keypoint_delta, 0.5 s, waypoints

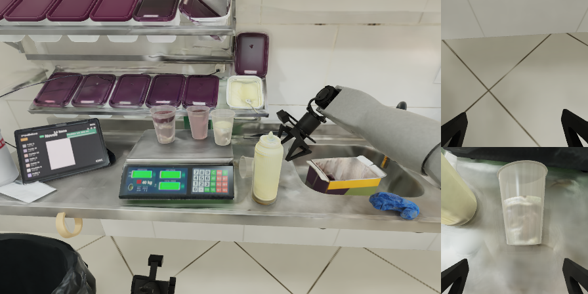R 213 366 638, -59 80 -8, -14 0 99, 89. L -215 769 437, -4 64 77, 99 10 -3, 89. Base. Camera 466, 0 48 88, 100 0 0

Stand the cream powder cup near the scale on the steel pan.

R496504501509504494505505503 L500500500 B500500500
